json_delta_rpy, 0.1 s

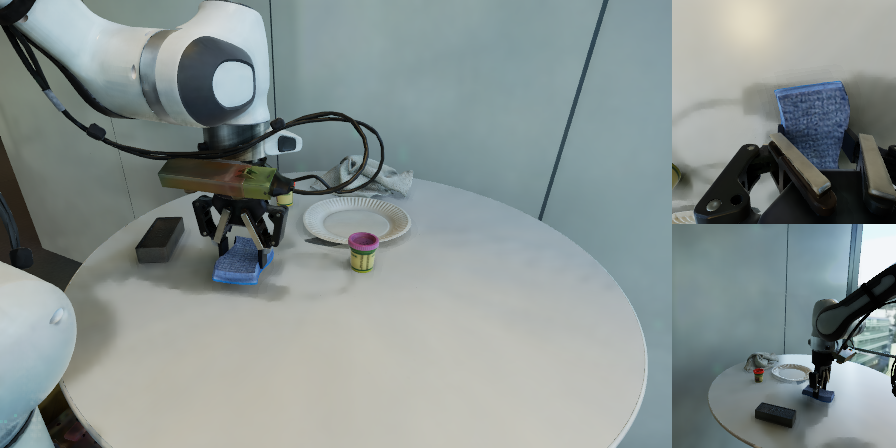R 351 -30 34, -2 3 -100, -21 98 4, 60. Camera -62 -350 346, 84 33 -44, 38 -92 3

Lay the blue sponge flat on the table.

{"arm": {"position": {"x": 0.5, "y": 0.4, "z": 0.3}, "grip": 0.24}}
